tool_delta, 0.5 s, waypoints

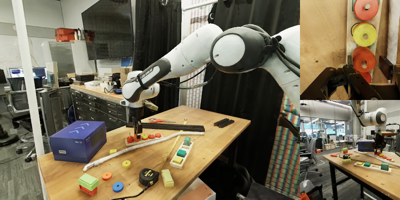R -80 387 736, -1 100 0, 31 0 -95, 44. Camera 432, -1 25 97, 100 3 0

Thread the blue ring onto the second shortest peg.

R492512467500501497538
